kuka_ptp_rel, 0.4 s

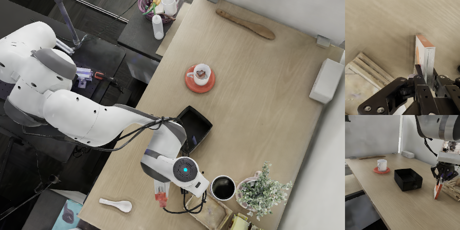R joints -32 42 24 -93 -21 130 -32, 674 -143 80, -1 0 -100, -50 87 0, 15. Camera 683 -221 1292, -12 23 -97, 91 41 -1

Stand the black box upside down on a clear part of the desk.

PTP_REL {A1 -0.11, A2 -0.37, A3 -0.04, A4 -0.65, A5 0.08, A6 0.31, A7 -0.01}
GRIP(48.6)
